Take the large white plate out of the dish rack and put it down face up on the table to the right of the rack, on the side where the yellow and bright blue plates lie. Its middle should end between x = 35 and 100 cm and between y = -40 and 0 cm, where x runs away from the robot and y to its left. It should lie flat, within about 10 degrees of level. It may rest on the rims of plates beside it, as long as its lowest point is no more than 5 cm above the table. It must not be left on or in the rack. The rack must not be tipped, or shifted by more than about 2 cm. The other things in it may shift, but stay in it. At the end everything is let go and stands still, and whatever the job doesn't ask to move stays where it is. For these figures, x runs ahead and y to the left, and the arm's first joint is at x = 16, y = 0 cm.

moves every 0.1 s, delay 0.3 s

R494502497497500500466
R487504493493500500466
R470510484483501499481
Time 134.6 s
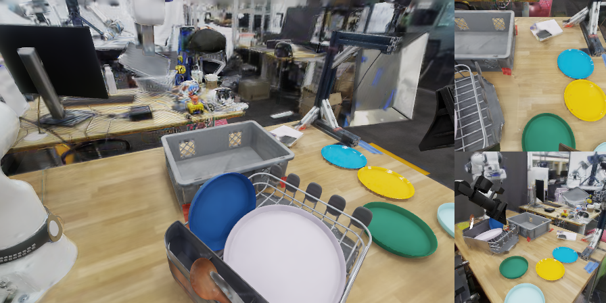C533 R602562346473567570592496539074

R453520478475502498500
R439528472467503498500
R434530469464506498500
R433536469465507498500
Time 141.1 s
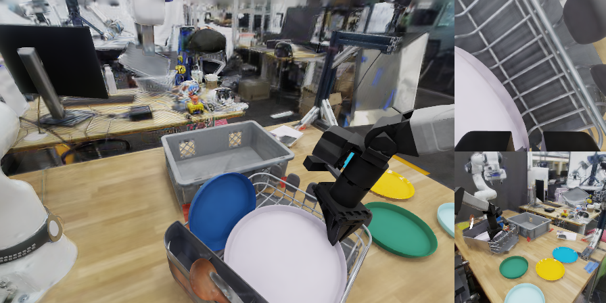C533 R555611322480598504594519527003

R505439506493496525498
R506446504495495523498
R513457506498495519498
R520464509500496515498
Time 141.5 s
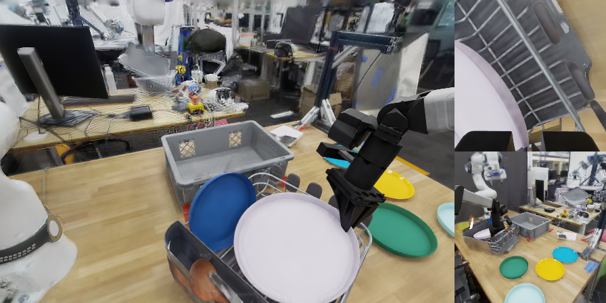C533 R561604325473596495594527521003

R519469509502497513498
R516473507503497510498
R507476502503496509498
R502478498502497508498
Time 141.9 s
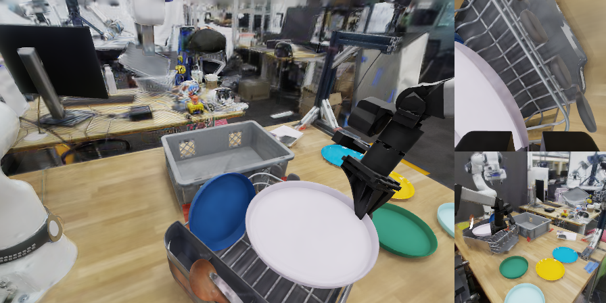C533 R567596327461591487589541519003

R499479498503498508498
R499479499502499508498
R499479499502499507498
R499479499502499507498
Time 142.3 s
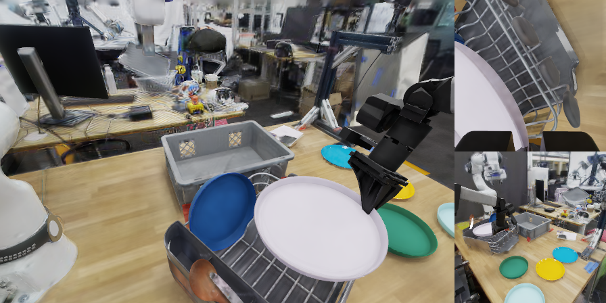C533 R571595328460591487588542521003

R499482499502499506498
R498488500502499505498
R499495500
hold
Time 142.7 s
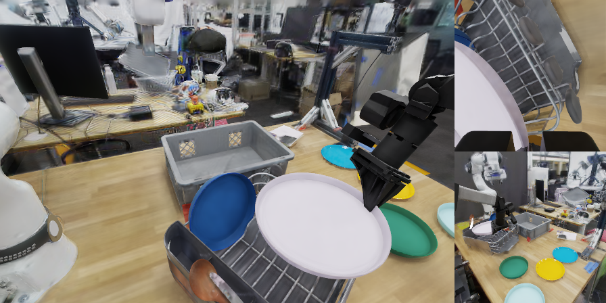C533 R571591328456589488586545522003

hold
hold
hold
hold
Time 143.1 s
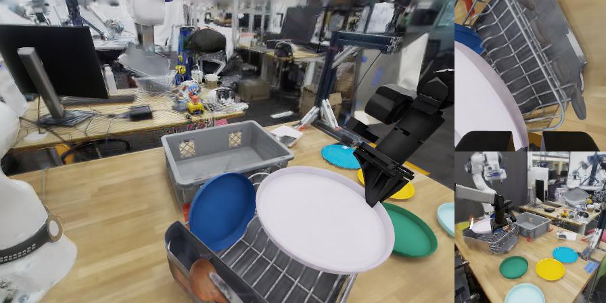C533 R570589328453588488584548523003

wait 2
R506501502499502499498
R511500504498503499498
R524499512497507498498
R534498518496509498498
R542499532498512499498
R545499544500513499498
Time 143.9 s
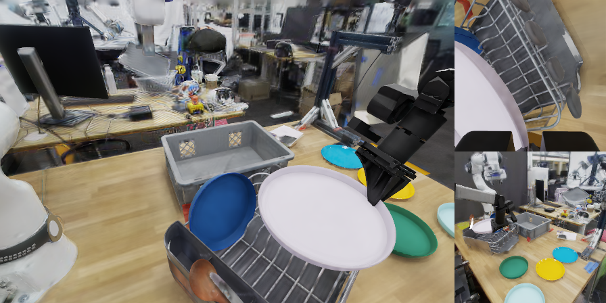C533 R573589329454588488585548520003

R546501552501513500498
R546506554500513499498
R546511552499512499498
R545511551499512498498
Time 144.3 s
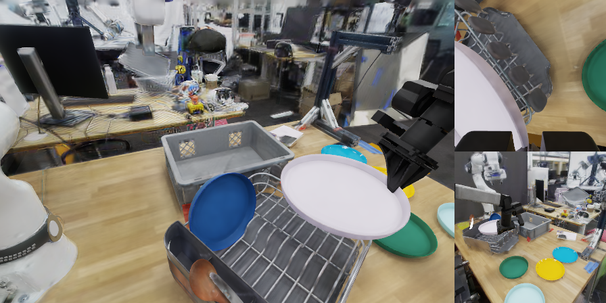C533 R588587339453588494588547505003

R545510552500513498498
R545509553500514498498
R542511550499513498498
R539514547498513498498
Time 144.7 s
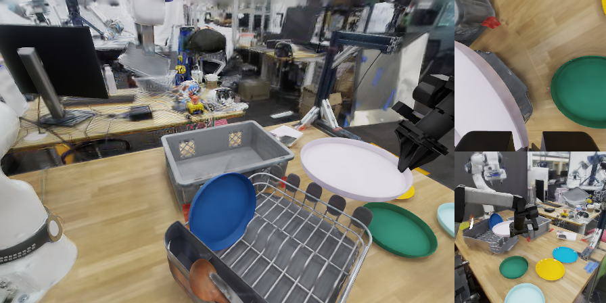C533 R605587357453588502588547490003

R527523538498511498498
R517529530498510498498
R503546522497511498498
R494559520497512498498
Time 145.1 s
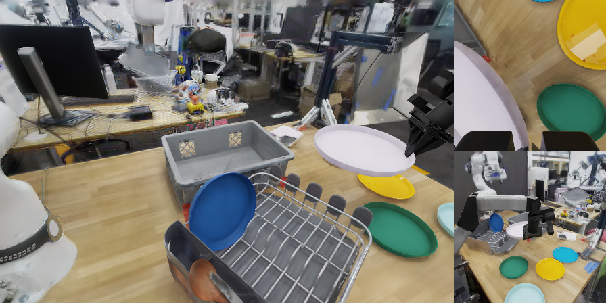C533 R619588373454588510585547478003

R482575513493512498498
R473584508489510498498
R469582507490507498498
R469579502490504499498
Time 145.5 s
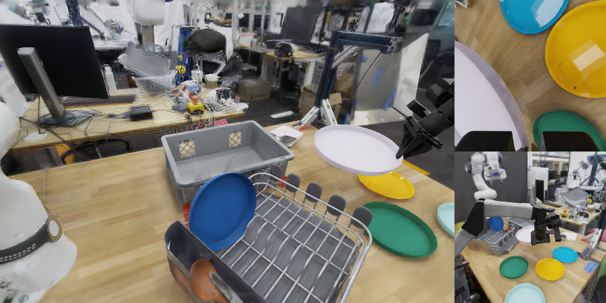C533 R623599383457588521583548471003

R479565497491503499498
R488553497492503499498
R493541496493503498498
R494535496495502498498
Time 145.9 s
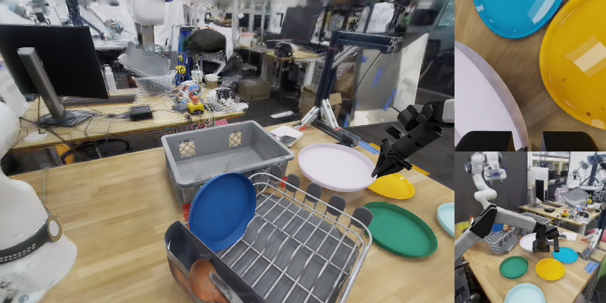C533 R615620388458588520582547466003

R494530496496501498498
R494527494496500498498
R494526491494500498498
R494526490494500498498
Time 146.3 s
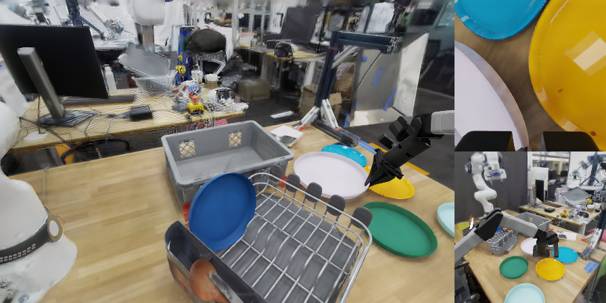C533 R614627389458589520581546463003

R494525491494500498498
R494523491495500498498
R494522491495500498498
R494522491495500498498
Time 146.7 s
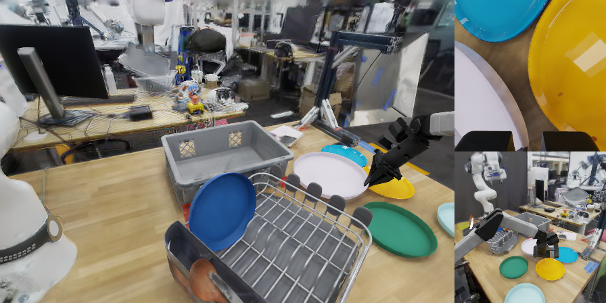C533 R614629389458589520581546463003

R494519492495500499497
R497513495497500499498
R500505498
R501499501
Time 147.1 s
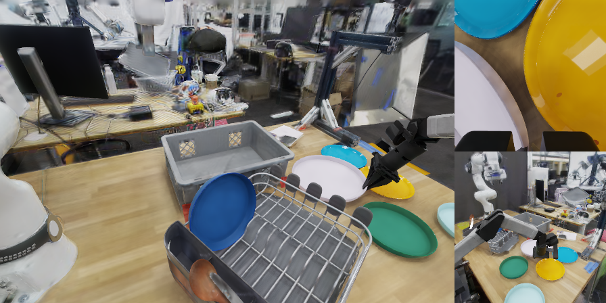C533 R613632388459589518581545462003

R501498502
R501498502
R501498501
R501498501
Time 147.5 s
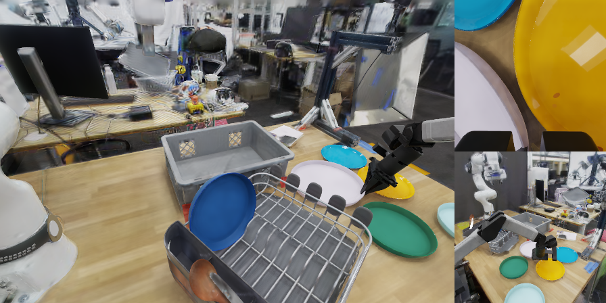C533 R612635386459590515581543461003

R501498501
R501498501
R501498501
R500497501500500500528
R499497502500500500528
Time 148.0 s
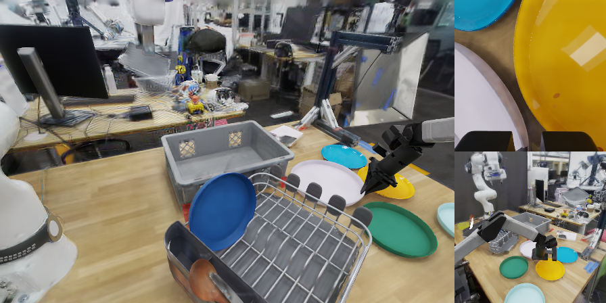C533 R612635386459590515581543461003

R499495502500500500522
R500494501
R504489500
R505483500
